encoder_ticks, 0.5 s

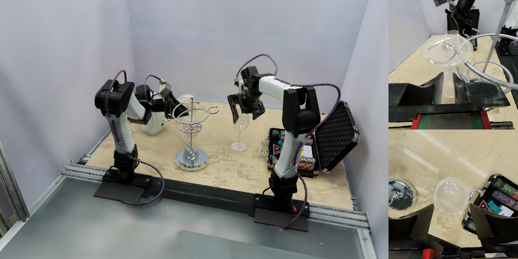R joints 31 85 74 -45 1 0, 311 -123 177, 50 28 -82, 50 -87 1, 88. L joints -1 80 24 64 73 -3, 286 132 194, 26 -96 4, -96 -27 -9, 23. Camera -829 -173 859, 81 19 -55, 23 -97 0
2396,3011,2896,1541,2063,2049,88,2033,2960,2327,2781,2875,2010,23

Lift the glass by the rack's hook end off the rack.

2395,2989,2925,1548,2062,2049,88,2033,2960,2327,2782,2875,2008,22
